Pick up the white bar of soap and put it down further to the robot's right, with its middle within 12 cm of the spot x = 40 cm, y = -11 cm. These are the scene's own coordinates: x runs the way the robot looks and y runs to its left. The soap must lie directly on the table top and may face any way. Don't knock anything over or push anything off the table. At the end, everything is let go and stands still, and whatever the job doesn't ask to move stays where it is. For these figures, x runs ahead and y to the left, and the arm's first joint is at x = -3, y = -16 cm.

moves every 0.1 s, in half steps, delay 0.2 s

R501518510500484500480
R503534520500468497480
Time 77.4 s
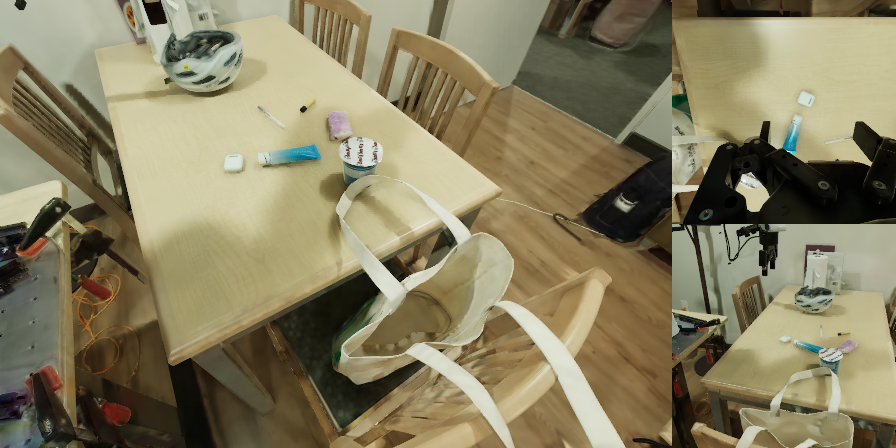C552 R438545379493600502453495588088e373437289

R504560533500458497483
R507580541501454496493
R508578537500460497500
R511582537500460497500
R512584538501460496500
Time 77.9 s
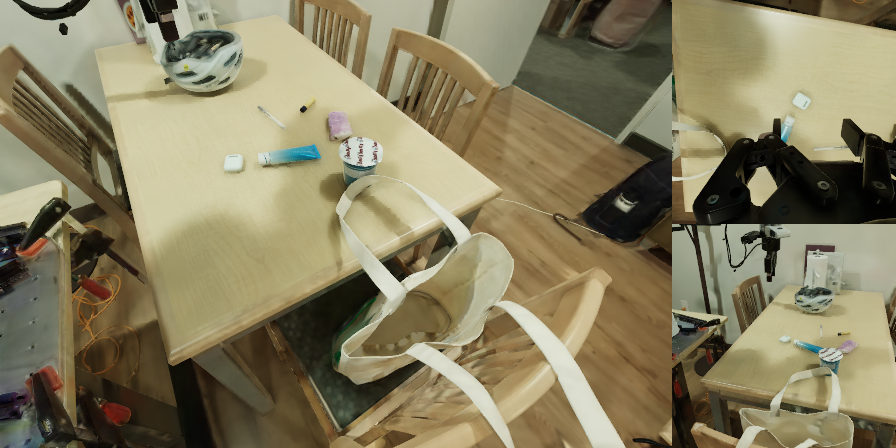C552 R438553382494600501438495578067e377438293

R512574538501462496500
R511578540501460496500
R511582540501458496500
R512574538501462496500
R514580540500460497500
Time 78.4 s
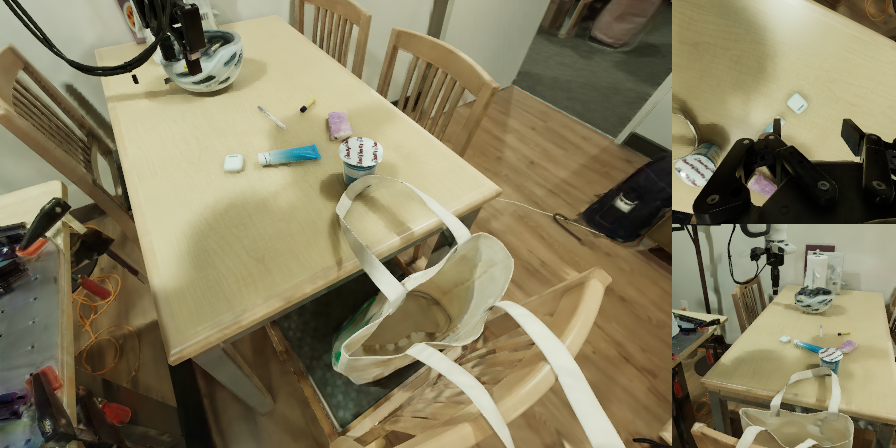C552 R438568387495600500421496562067e386440301

R514584540500460497500
R514578540503462497500
R512584538503462497500
R514588537503458497500
R514580534503462497500
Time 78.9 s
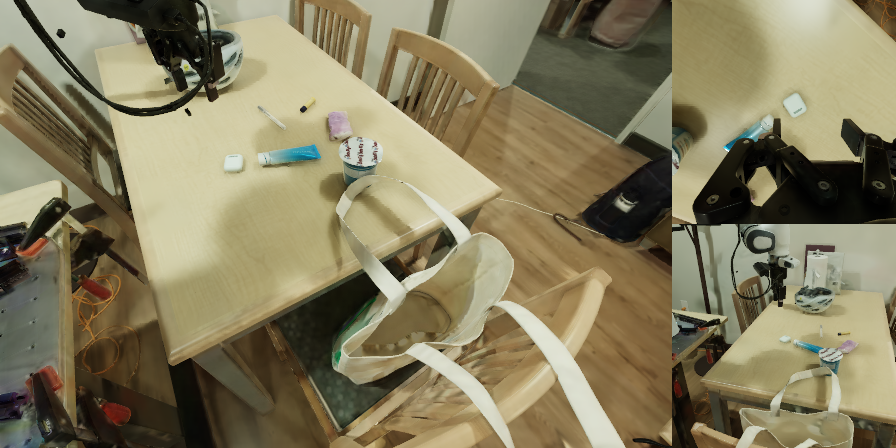C552 R439583391497600499409497542067e396445309

R512584533503460497500
R514590531501460496500
R514582528501462496500
R514582526501464496500
R515576524501466496500
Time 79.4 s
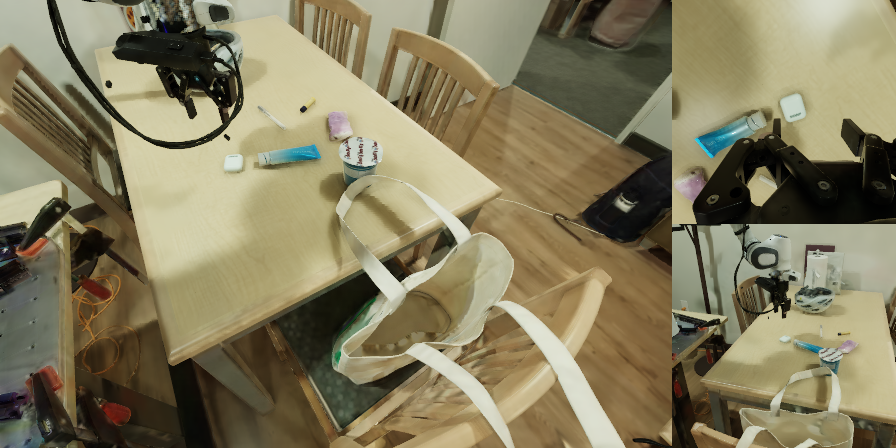C552 R439599394498600499402498520067e404452317

R517568523501468496500
R517558520501472496500
R517540520503478497500
R517532517503482497500
R518526516501486496500
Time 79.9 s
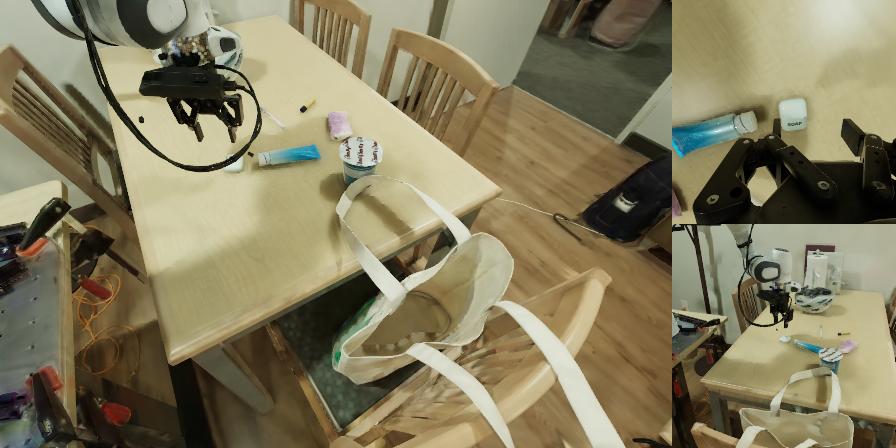C552 R438612395498600499400498502067e411460324

R517524514501488496500
R515524513501488496500
R514524514501488496500
R514522514501488496500
R514522514501488496500
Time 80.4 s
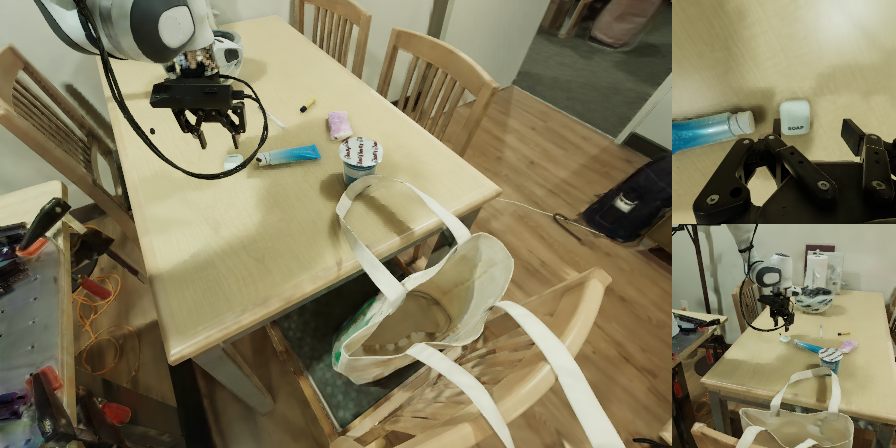C552 R439616396498600499400498496067e413463326

R515516513501490496500
R515510513503494497500
R515506513503494497500
R515502513501496496500
R514502511501496496500
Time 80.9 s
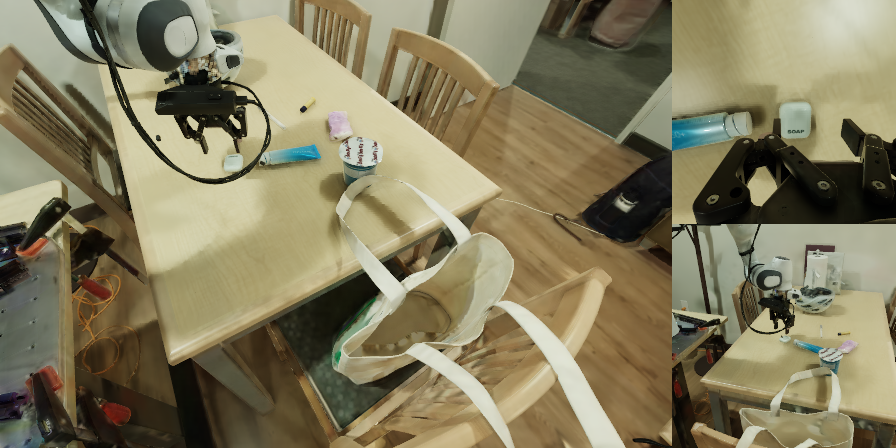C552 R439619396498600499400498492067e414465327

R514502511501496496500
R511502509
R508502506
R503502503
hold
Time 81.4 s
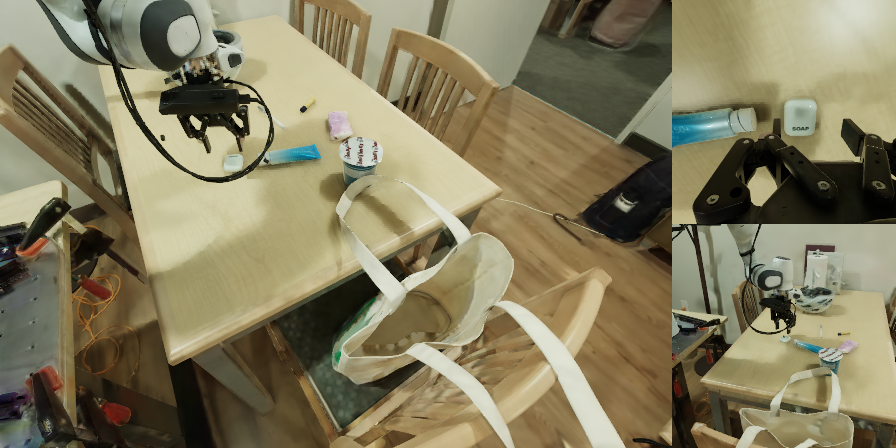C552 R440619397500600500400500491067e414466328

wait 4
R503518500
R504532501
R504544501
R503546503
R503542506
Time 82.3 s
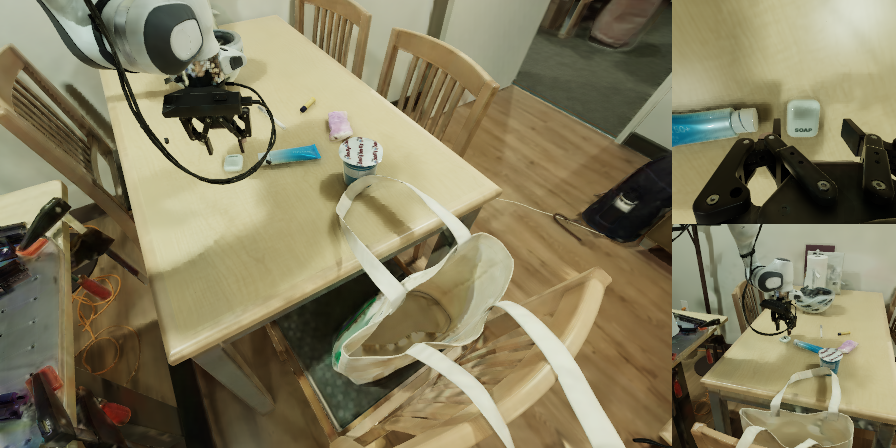C552 R441621397500600500401500490067e414467329

R501528507
R501522507
R501518507
R501518504
R501520504
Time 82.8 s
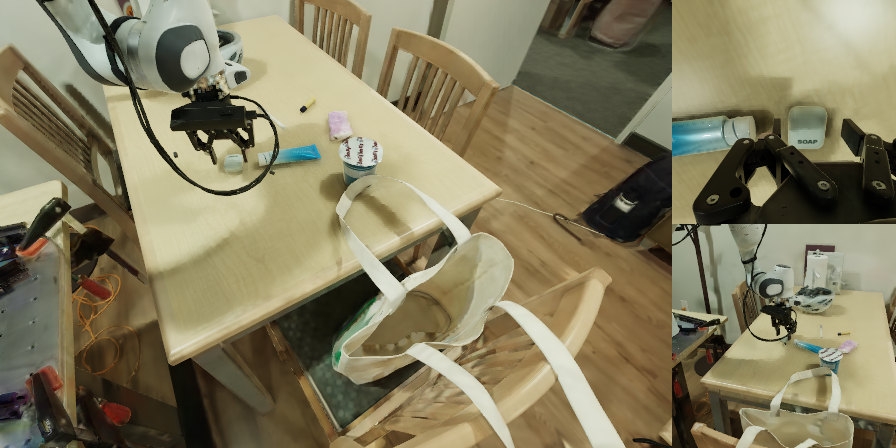C552 R441628397500600500401500489067e416472332

R500522503
R500516503
R500510503
R500504503
hold
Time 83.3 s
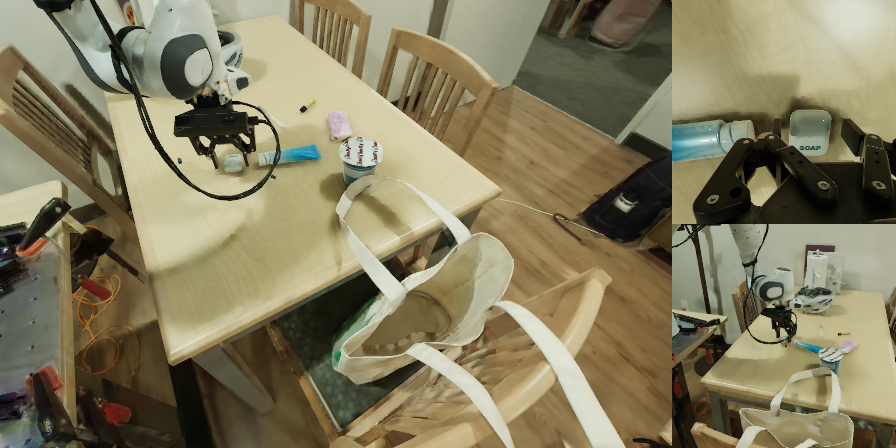C552 R441631397500600500401500489067e417474333

R500500503500504500460
R499500501500502500460
R499500501500502500460
R497500500500500500460
R499500499500500500460
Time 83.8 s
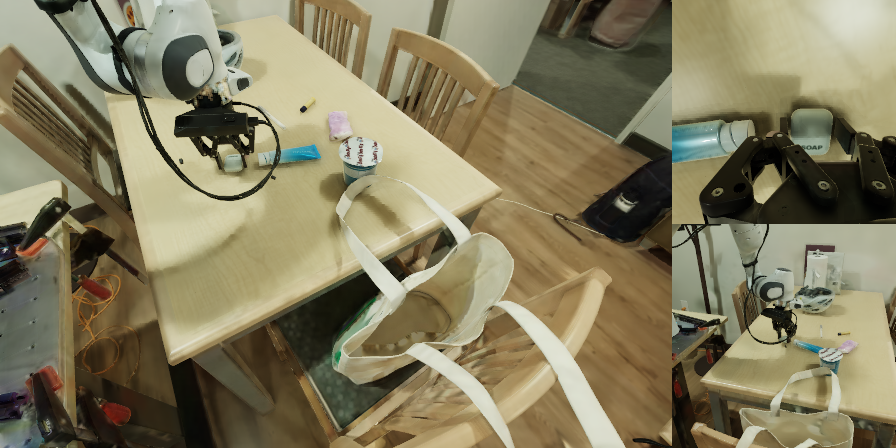C552 R441631398500600500401500490050e417475334

R499500499500500500460
R499500499500500500460
R499500499500500500460
hold
hold
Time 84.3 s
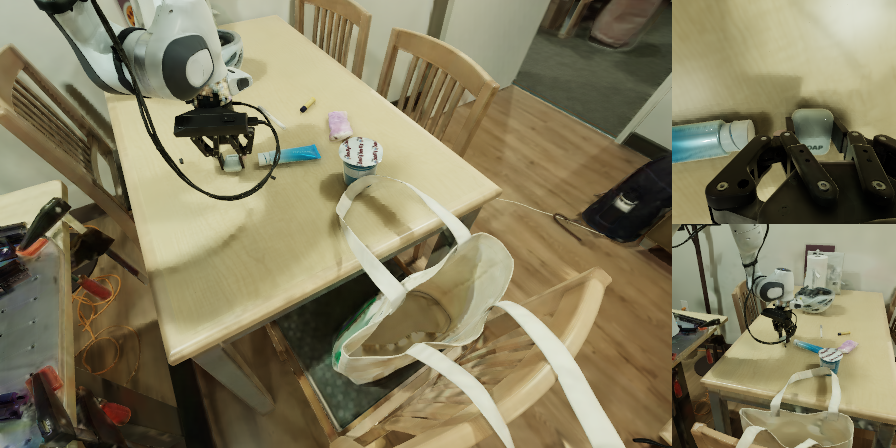C552 R441631398500600500400500490043e417474333

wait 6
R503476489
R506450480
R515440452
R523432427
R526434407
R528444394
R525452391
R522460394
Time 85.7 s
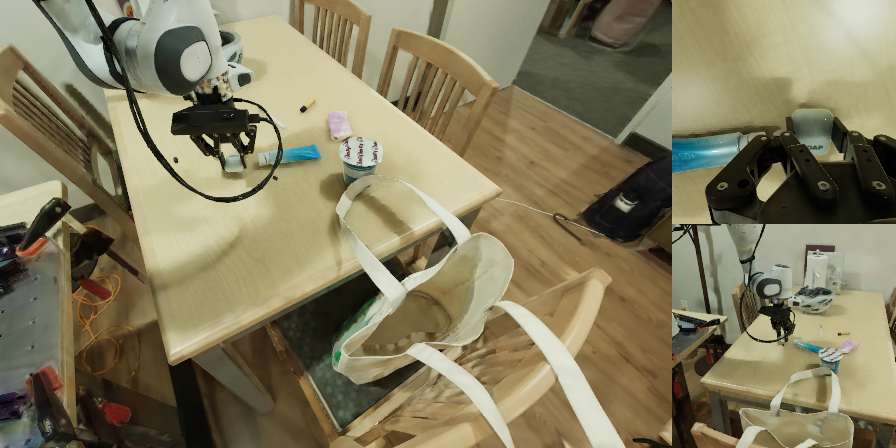C552 R445626390501600499400501492043e417469329

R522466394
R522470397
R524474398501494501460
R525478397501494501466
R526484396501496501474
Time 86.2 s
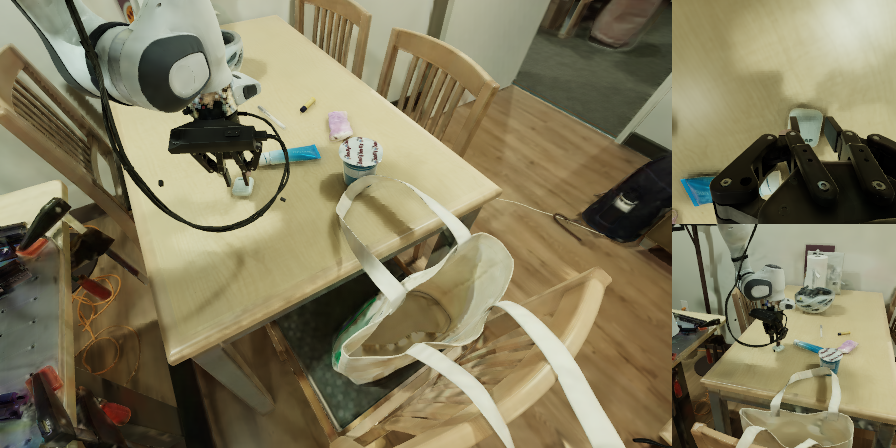C552 R451622373500600499400500492030e419463319

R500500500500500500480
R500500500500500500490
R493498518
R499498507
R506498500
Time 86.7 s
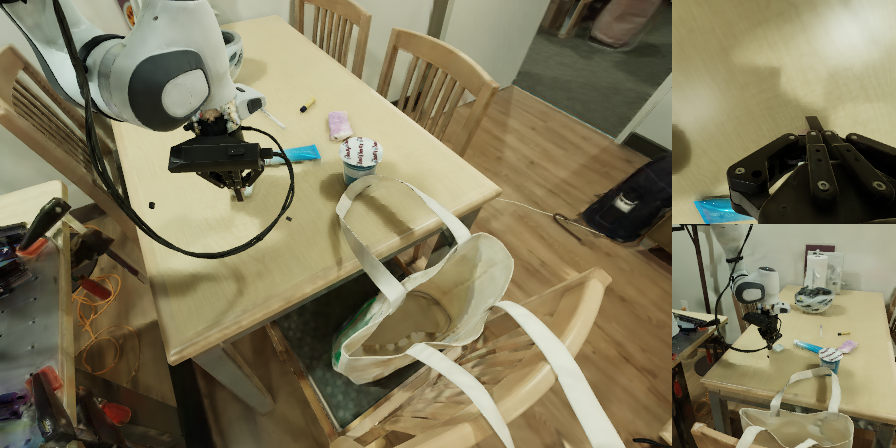C552 R454622364500600499400500492000e421461315

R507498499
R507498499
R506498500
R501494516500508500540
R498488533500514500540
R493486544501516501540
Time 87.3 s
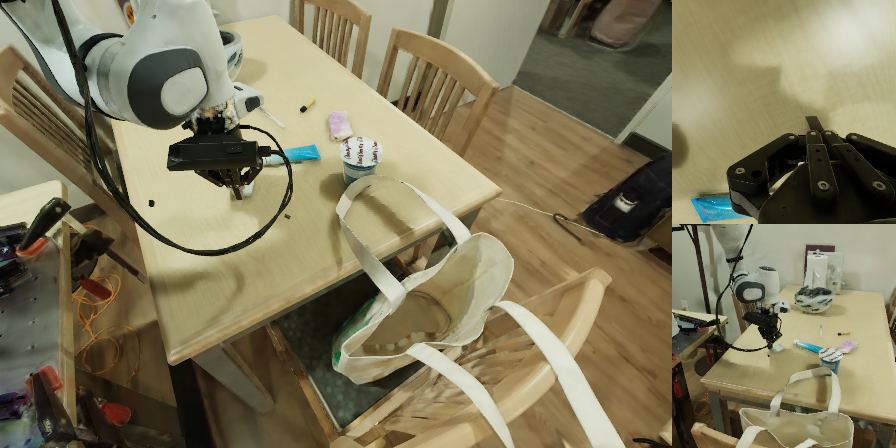C552 R453622364500600500400500492001e420461315

R487486549500516503540
R483490545497514503540
R486492531496512504540
R487496524496510504534
R489498520496508504524
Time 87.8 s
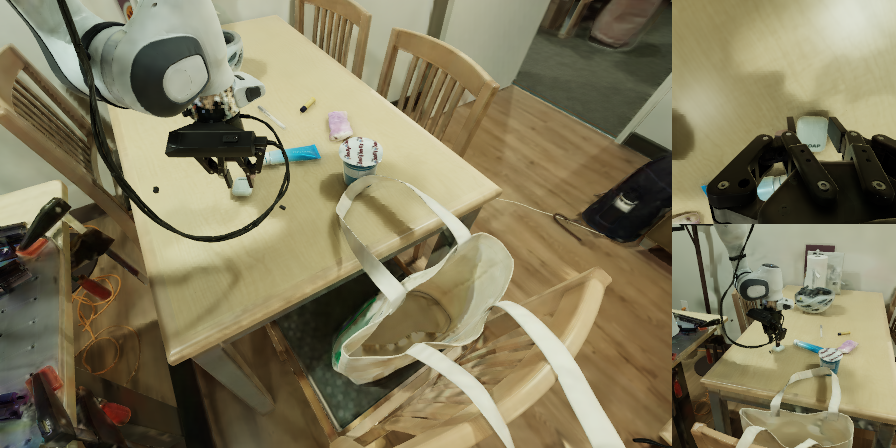C552 R453620371501600502400501500045e419461317

R490500518496506504515
R489500520496506504506
R487500521496506504500
R486500520496506504500
R489502514496504504500
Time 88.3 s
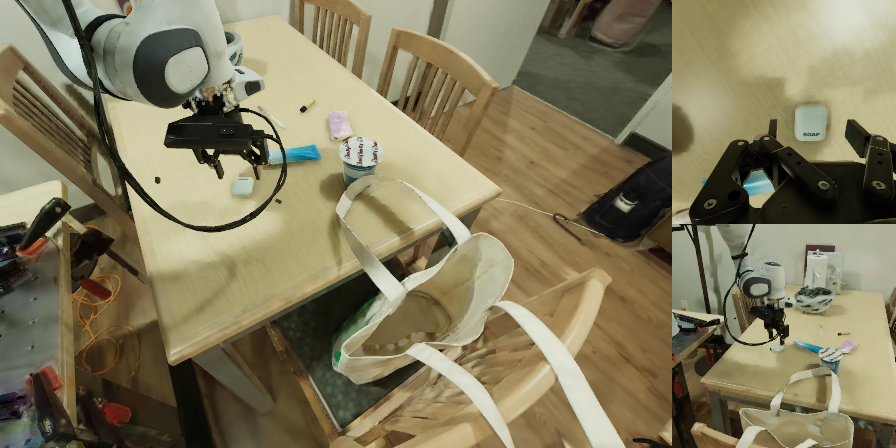C552 R453620375501600502400501504075e418462318

R489502508
R490502504
R491502503
R491500503
R491500503
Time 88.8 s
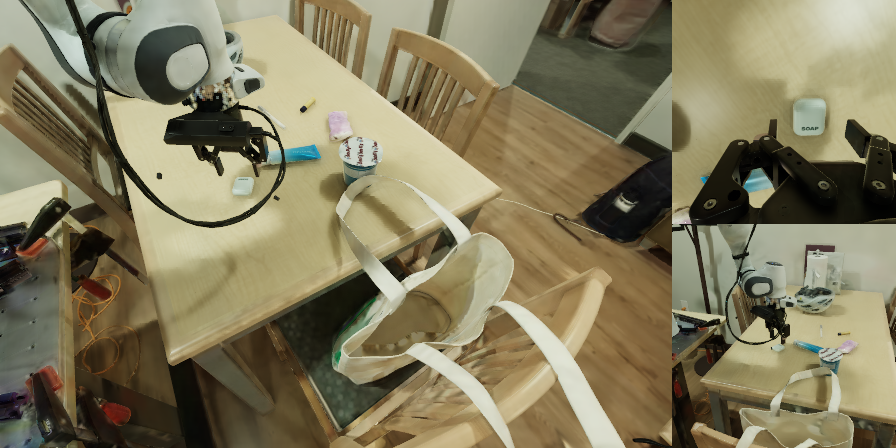C552 R452620377501600502400501505075e418462319

R491500503
R496500501
hold
hold
hold
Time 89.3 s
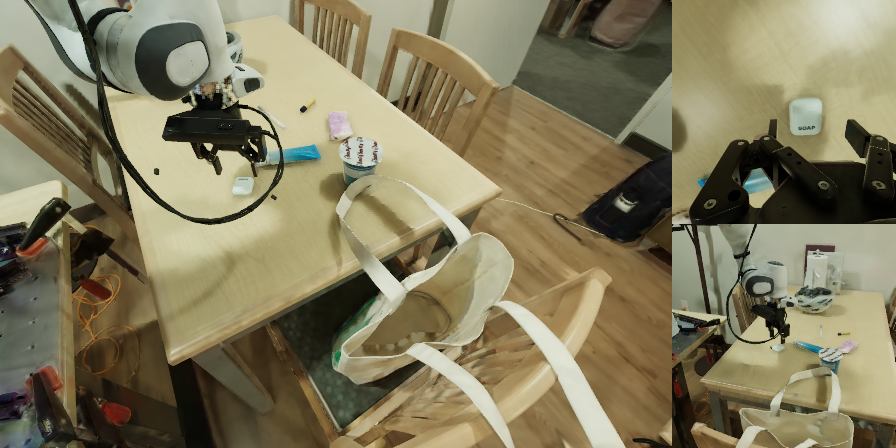C552 R451620377500600500400500506075e418462320

hold
R501518499501496499500
R503532500501494499500
R504542501501492499500
R507544504501490499500
R510540507503490497500
R510534507504492496493
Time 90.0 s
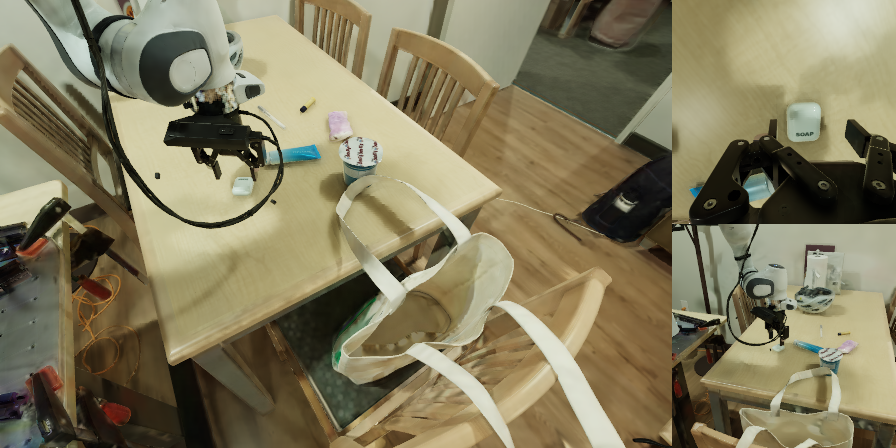C552 R450623376498600498400498505075e419464321

R511528506506494494493
R511524506506494494495
R511522506504496493500
R511522506503496494500
R510516504503496494500
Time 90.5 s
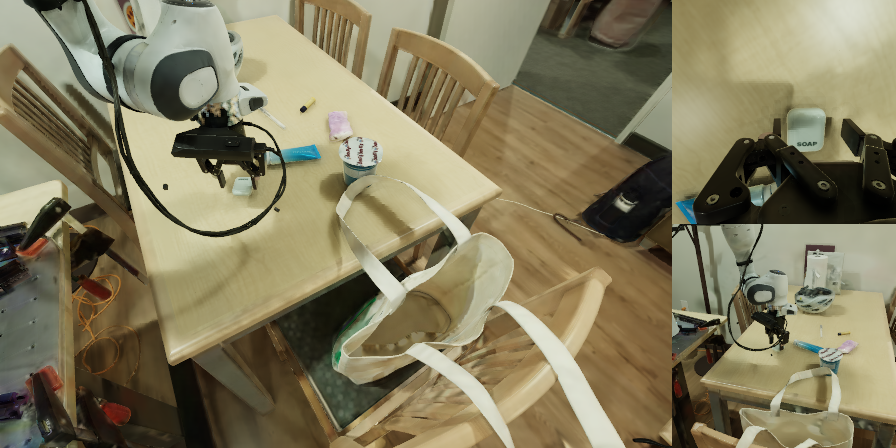C552 R450629377497600498400497504067e421468324

R508510506504496496500
R510506504506496494500
R510502504506496494500
R510502504506496494460
R508502503504496496460
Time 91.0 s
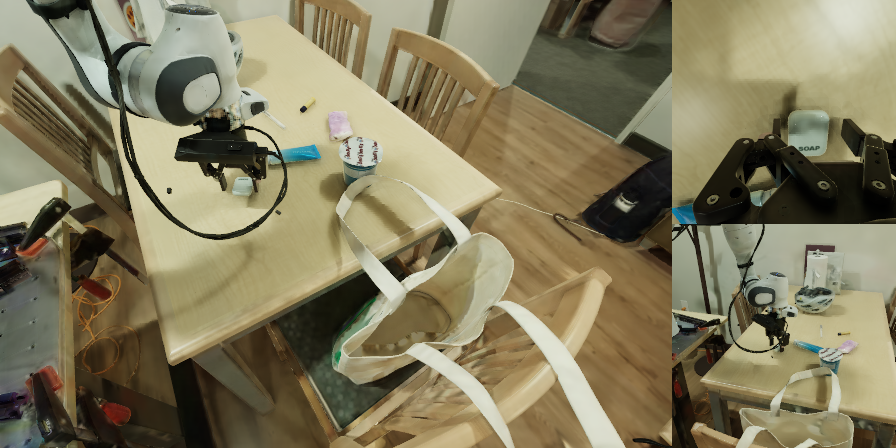C552 R450631377497600498400498503068e422470325

R506502500504498496460
R503502500503500497460
R499500499501502499460
R497500497500502500460
R494500497500502500460
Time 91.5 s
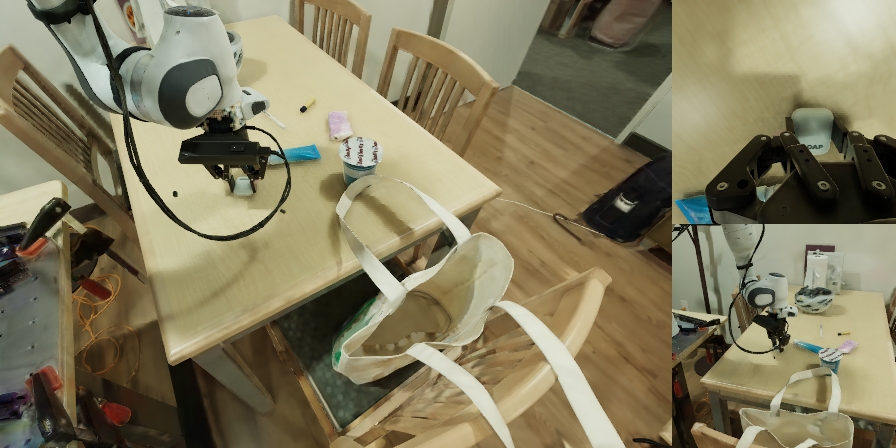C552 R452631378500600500400500501043e422470325

R494500497500502500460
R494500497
R494500497
R494500497
R494500497
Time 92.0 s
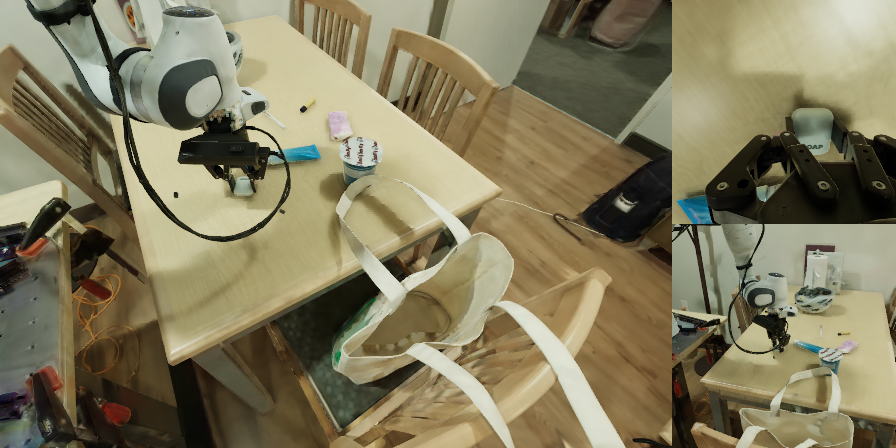C552 R452631378500600501400500502043e422470325

R494500497
R494500497
R494500497
R494500497
R494500497
R496500496
R496500496
R497500497
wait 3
R502476487
R504454479
R515444452
R528438431
R535438421
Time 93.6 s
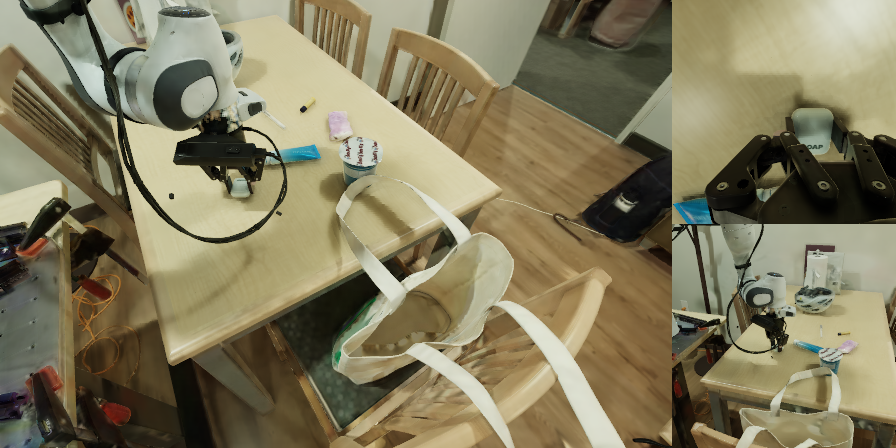C552 R450630376500600500400500502043e421469324

R536450411
R536460411
R533468417501494499490
R533482425504494499490
R533492434504494496490
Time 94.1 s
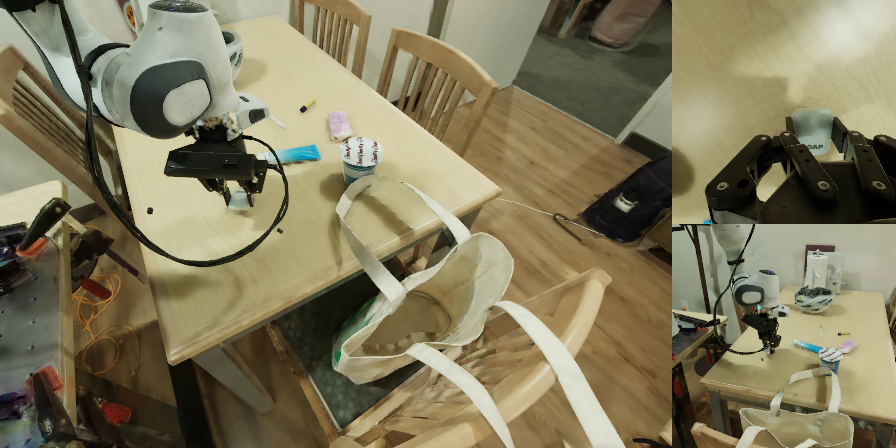C552 R454625360499600498400499504043e422463316

R533498445504494496490
R532500455504494496490
R530498471506494497490
R528504483506496497490
R527508493506496497490
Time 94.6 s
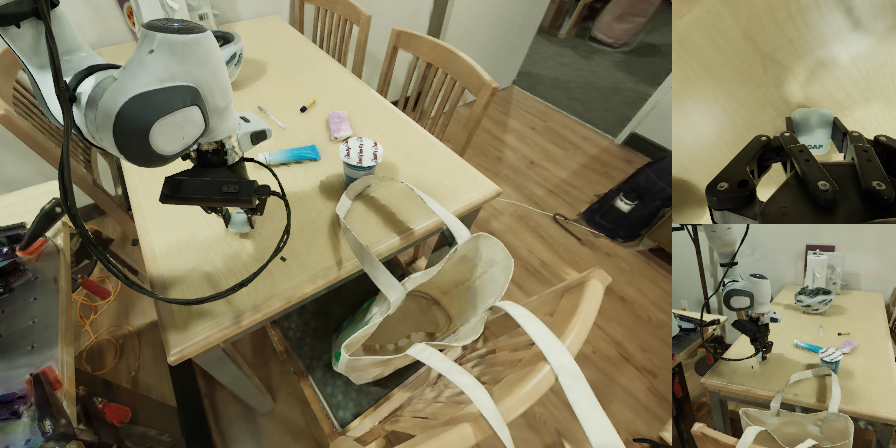C552 R456626347498600498400499504043e424462311

R525514500504494496490
R524516504503494497490
R525518506503494497490
R527518507503496497490
R531516512504494496490
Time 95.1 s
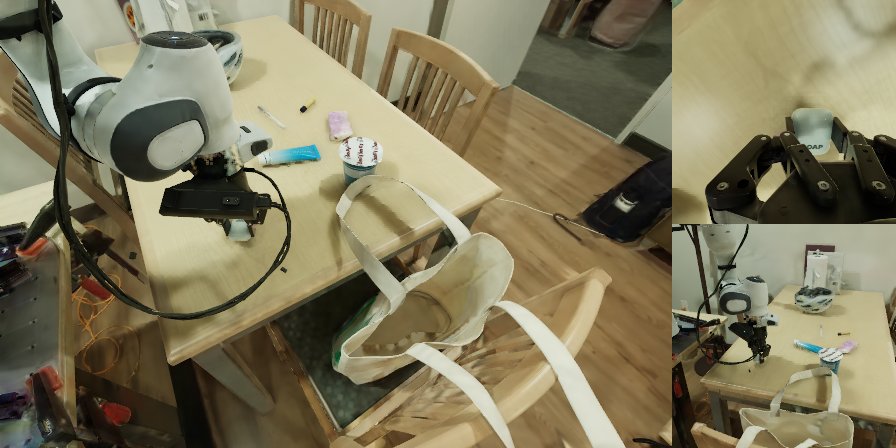C552 R456628344498600498400498504043e425463310

R532512513504494496490
R532506516503494494490
R532504516503494494490
R532500516503494494490
R532500516503496494490
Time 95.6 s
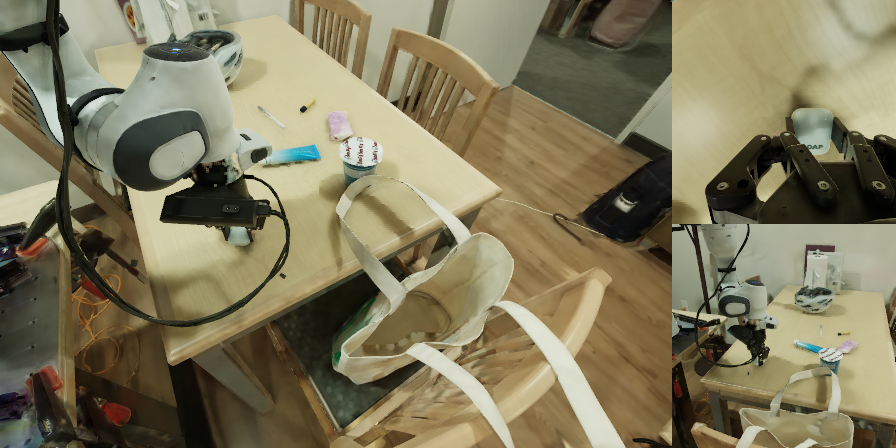C552 R456631343498600499400498504043e427465311

R528500512
R518502507
R508502503
hold
hold
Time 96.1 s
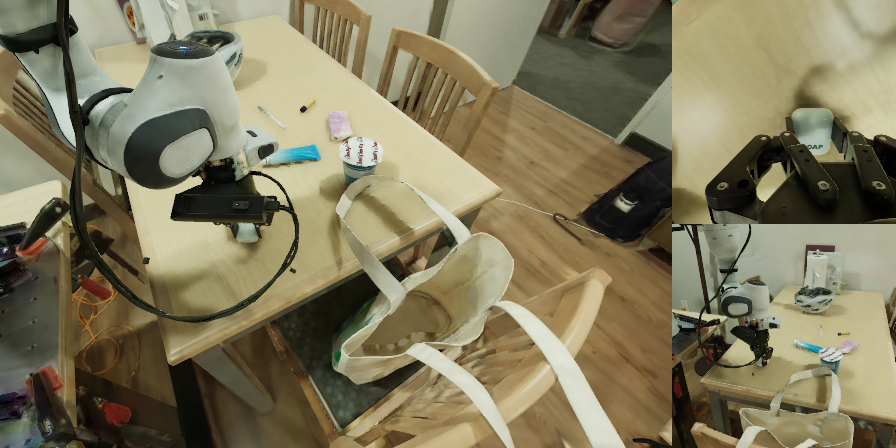C552 R460630345500600500400500502043e427465311

hold
hold
hold
R499498499500500500540
R499498499500500500540
R499486499500500500540
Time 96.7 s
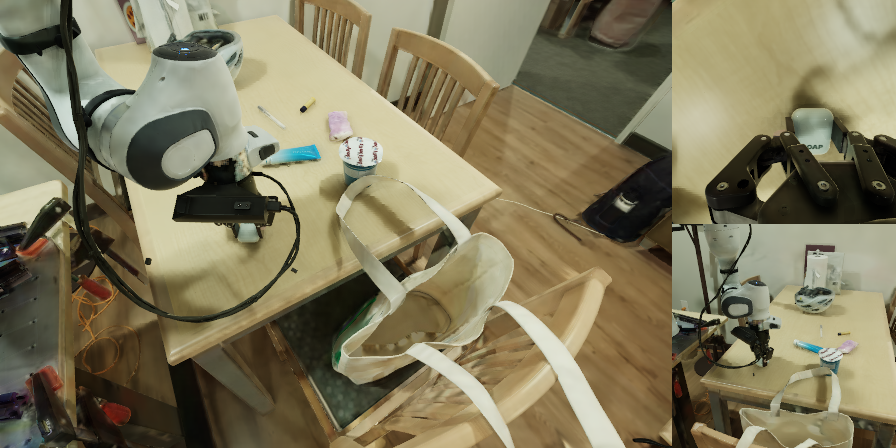C552 R460631345500600500400500502043e427466312

R499474499500500500537
R499442499500500500528
R497412497499500501518
R493394493497500503509
R490384484
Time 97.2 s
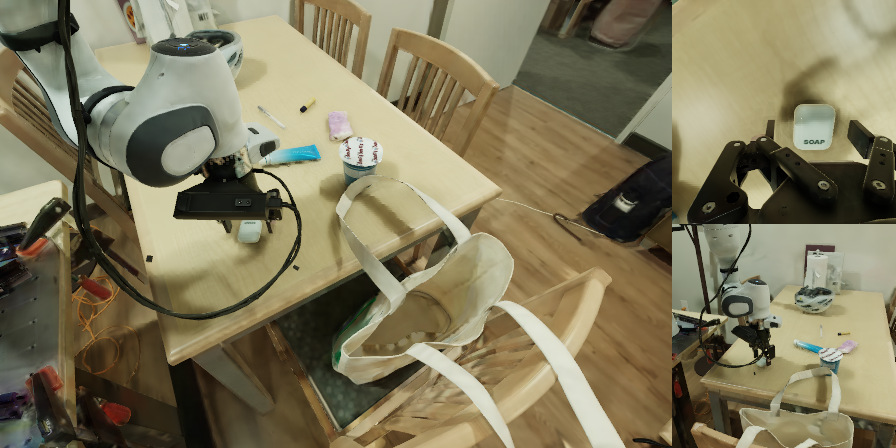C552 R461629347501600501400501501083e426464310

R485412479
R480442477
R478470477497502506500
R478486480497502506500
R480490483497502506500
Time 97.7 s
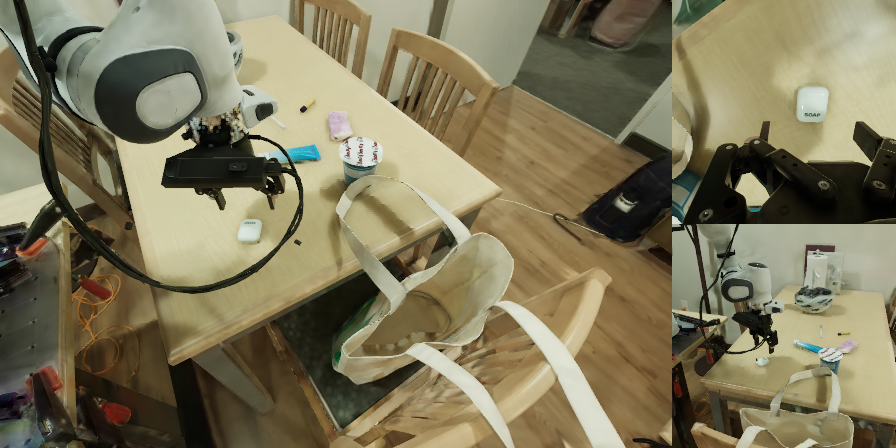C552 R462615348503600501400503501088e419455303

R485490484497502506500
R489490489
R494490491
R497492494
R499496499
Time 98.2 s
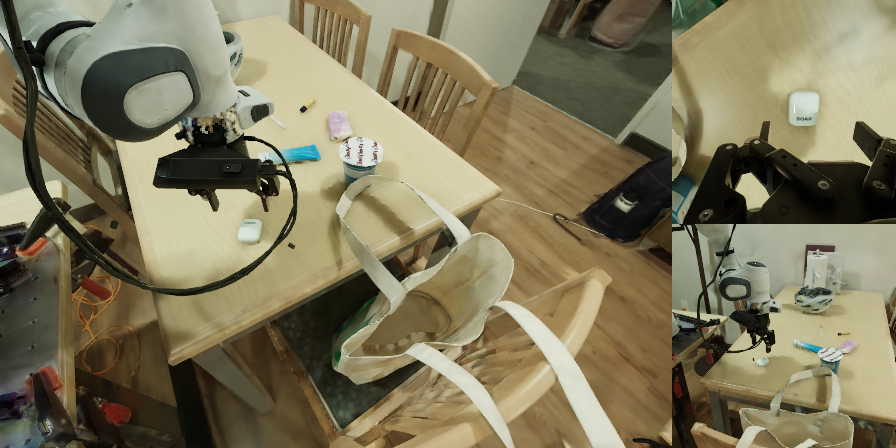C552 R460614346500600500400500501088e418454302

hold
hold
hold
hold
hold
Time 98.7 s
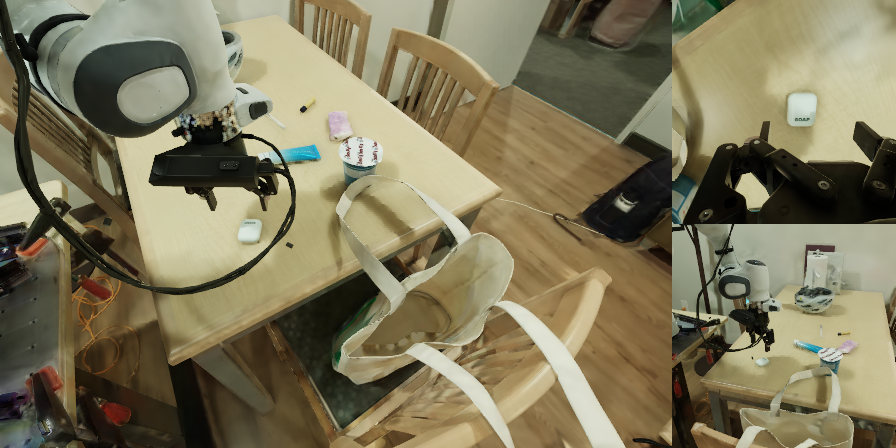C552 R460613345500600500400500501088e417453301

hold
hold
hold
hold
hold
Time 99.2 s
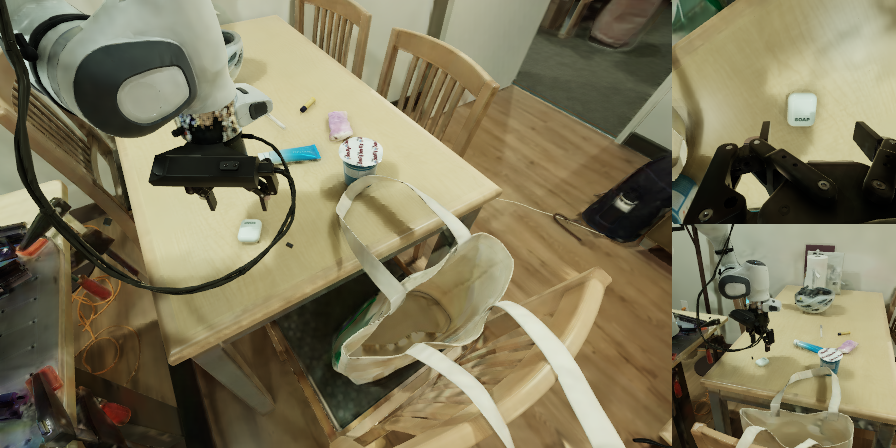C552 R460613345500600500400500501088e417453301

hold
hold
hold
hold
hold
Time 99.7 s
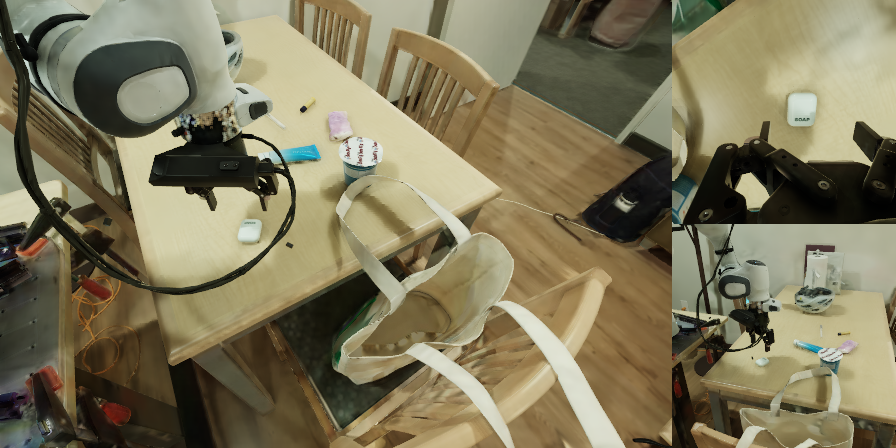C552 R460613345500600500400500501088e417453301

done
